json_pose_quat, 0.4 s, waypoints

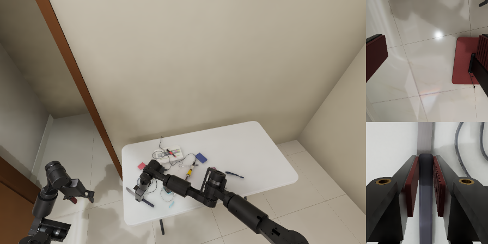R 429 177 23, 13 22 -97, 85 -52 0, 15. L 369 465 143, -2 0 -100, 2 -100 0, 84. Camera -57 -56 1200, 70 -4 -72, -4 -100 1
{"right": {"position": [0.429, 0.177, 0.023], "rotation": [0.065, -0.865, -0.484, -0.112], "gripper": 0.015}, "left": {"position": [0.369, 0.465, 0.143], "rotation": [0.001, 1.000, 0.009, -0.008], "gripper": 0.084}}

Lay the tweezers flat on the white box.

{"right": {"position": [0.429, 0.177, 0.043], "rotation": [0.065, -0.861, -0.492, -0.111], "gripper": 0.030}, "left": {"position": [0.370, 0.466, 0.144], "rotation": [0.000, 1.000, 0.009, -0.006], "gripper": 0.085}}
